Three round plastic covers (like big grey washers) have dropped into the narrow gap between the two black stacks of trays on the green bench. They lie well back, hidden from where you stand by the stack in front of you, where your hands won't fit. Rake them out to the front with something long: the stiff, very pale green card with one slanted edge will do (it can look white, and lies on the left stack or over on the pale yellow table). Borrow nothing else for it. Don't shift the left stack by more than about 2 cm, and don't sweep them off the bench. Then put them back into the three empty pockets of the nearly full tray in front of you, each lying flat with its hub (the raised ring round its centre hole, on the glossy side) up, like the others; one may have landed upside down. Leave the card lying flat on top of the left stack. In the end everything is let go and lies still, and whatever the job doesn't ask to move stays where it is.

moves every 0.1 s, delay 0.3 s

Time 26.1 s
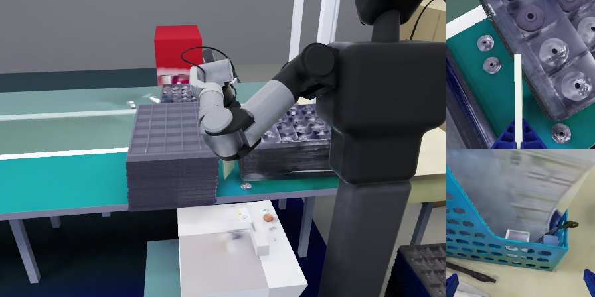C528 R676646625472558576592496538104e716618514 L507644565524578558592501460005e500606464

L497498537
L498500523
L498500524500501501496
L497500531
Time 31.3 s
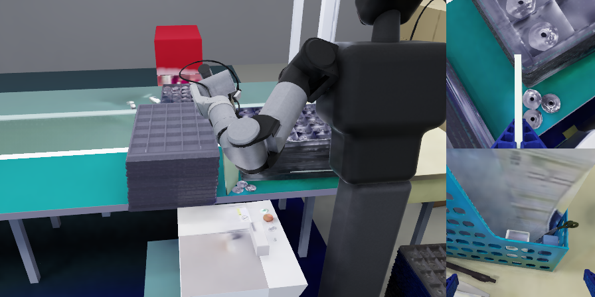C528 R676646625472558576592496538104e716618514 L510649544526578557591501457005e515605446

L496458487501493502496
L497452478501494502496
L497453475500495503496
L496455476500495503496
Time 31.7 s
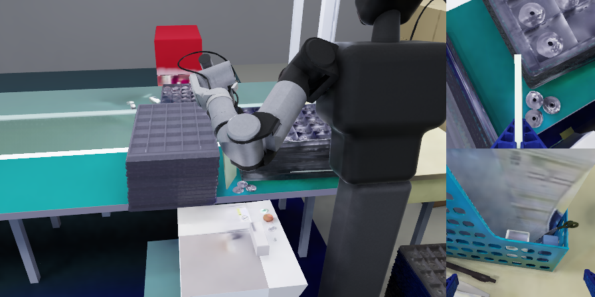C528 R676646625472558576592496538104e716618514 L508641543523578558593499464005e514603446

L497474486500497502496
L497492495
hold
hold
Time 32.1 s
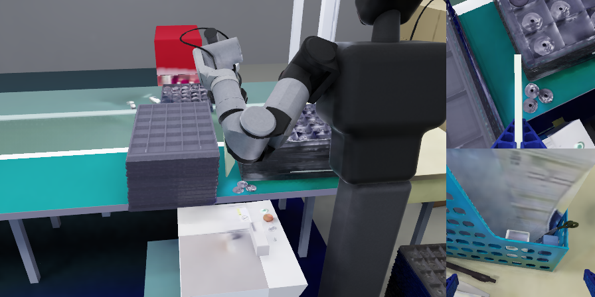C528 R676646625472558576592496538104e716618514 L507621534517578560596502472005e516595440

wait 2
L498486506501499499496
L496472512502499499496
L491469517506495497496
L488471519510492494496
L487474520512490492496
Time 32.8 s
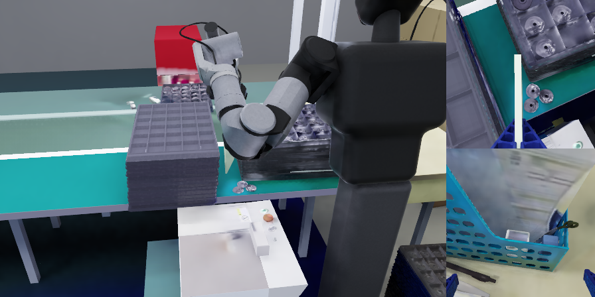C528 R676646625472558576592496538104e716618514 L507617534516577561596501473005e515593441

L487476520513489492496
L487477520513489491496
L487477520513489491496
L486477520513488491496
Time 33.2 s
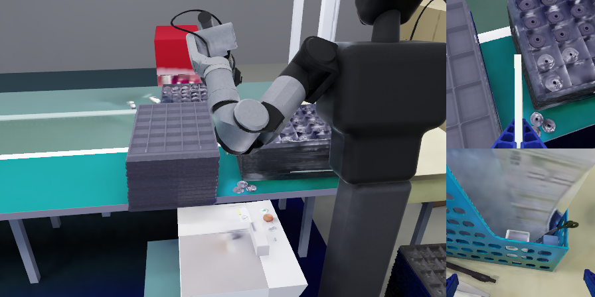C528 R676646625472558576592496538104e716618514 L503607541515569571598496483005e512591443

L486478519513488491496
L487478519513489492496
L487478520513489492496
L488477520513490492496
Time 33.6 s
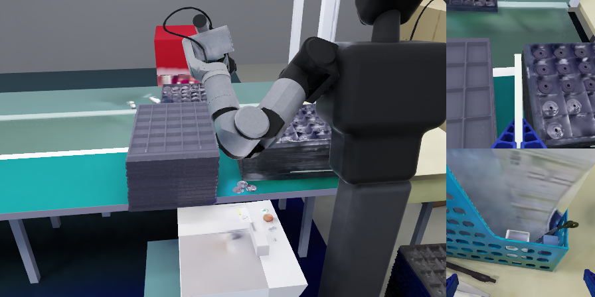C528 R676646625472558576592496538104e716618514 L497596550509550586599483500005e512596444

L488477520513490491496
L488478520513489491496
L489478520513489492496
L496487511508494496496
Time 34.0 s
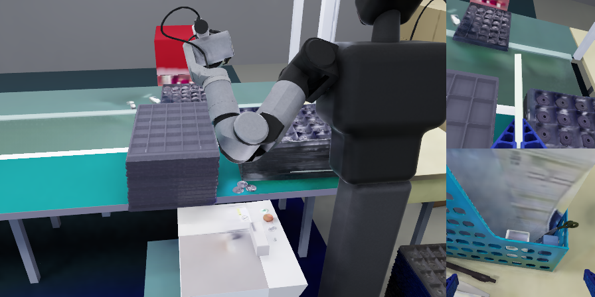C528 R676646625472558576592496538104e716618514 L491586558499533594595470512005e513600445

L501497504
hold
hold
hold
